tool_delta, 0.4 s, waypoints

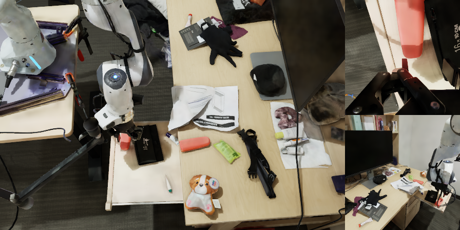R -185 1071 444, -3 99 -17, 99 1 -15, 53. Camera 1071, 0 89 46, 100 1 0

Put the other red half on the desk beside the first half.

R503482495498500491499
